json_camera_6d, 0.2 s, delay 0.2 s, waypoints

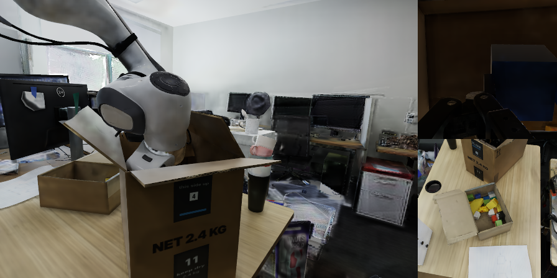R -128 162 589, -18 76 62, 94 -5 34, 50. Camera 382, 5 -98 -20
{"arm": {"position": [-0.128, 0.162, 0.589], "rotation": [-0.286, -0.645, 0.708, 0.941, -0.050, 0.335], "gripper": 0.050}}

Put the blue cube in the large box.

{"arm": {"position": [-0.129, 0.178, 0.601], "rotation": [-0.261, -0.675, 0.690, 0.943, -0.026, 0.332], "gripper": 0.011}}
